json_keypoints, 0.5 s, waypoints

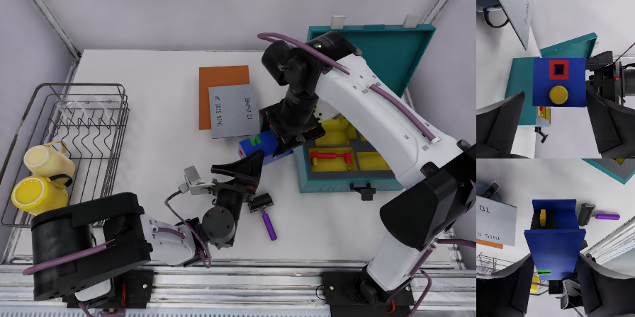R 298 -75 182, 3 3 -100, -90 -44 -4, 56. L 261 -36 153, 98 -21 0, -1 -7 100, 86. Camera -1 0 728, 43 0 -90, 1 -100 0
{"right": {"points": [294.2, -79.3, 301.9, 332.4, -58.7, 183.8, 263.9, -92.0, 180.4]}, "left": {"points": [143.1, -11.2, 153.0, 259.8, -39.8, 205.8, 261.3, -32.1, 99.9]}}

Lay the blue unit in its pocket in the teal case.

{"right": {"points": [344.5, -105.2, 315.5, 388.3, -75.7, 203.6, 332.3, -94.9, 192.8]}, "left": {"points": [178.8, 133.4, 186.6, 293.1, 85.1, 192.3, 286.2, 104.2, 131.5]}}
